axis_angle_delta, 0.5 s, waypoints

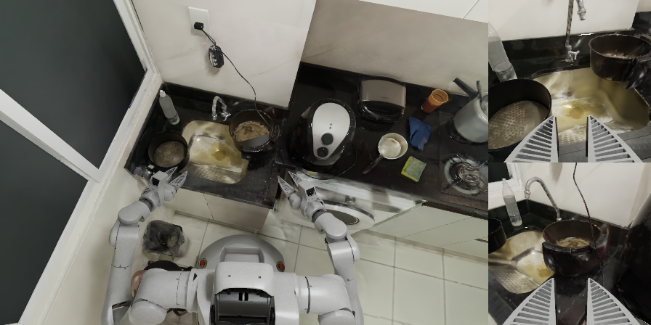R 430 -158 192, 76 39 -52, 45 -89 -1, 39. L 452 286 142, 76 -30 -58, -38 -92 -1, 39. Camera 16 9 1289, 40 0 -92, 4 -100 1

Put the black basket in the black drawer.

right position: 8.6 6.8 0.2; rotation: -0.26 0.33 0.91 17.9; gripper: 4.0
left position: 7.3 2.5 -2.6; rotation: 0.25 0.53 -0.81 17.6; gripper: 4.0
